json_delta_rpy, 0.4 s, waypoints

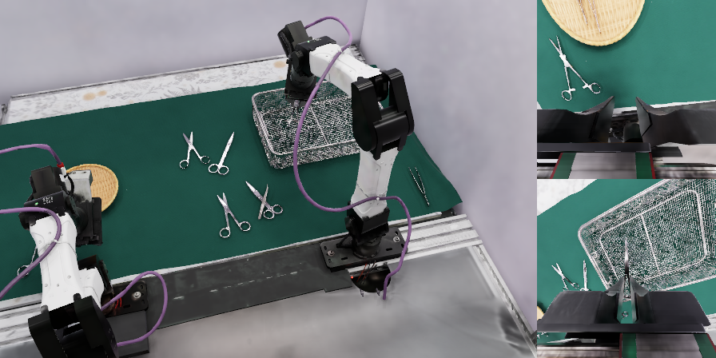R 384 -241 149, 53 -12 -84, -35 -93 -9, 11. L 131 312 77, 48 -6 -88, -12 -99 0, 43. Camera -510 49 1008, 60 -14 -78, -23 -97 0

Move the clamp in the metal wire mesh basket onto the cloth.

{"right": {"position": {"x": -64.3, "y": 146.3, "z": -26.0}, "rotation": {"roll": -2.2, "pitch": 5.7, "yaw": 6.2}, "grip": 0.00}, "left": {"position": {"x": 4.0, "y": 0.9, "z": 1.6}, "rotation": {"roll": 0.2, "pitch": -1.0, "yaw": 0.0}}}
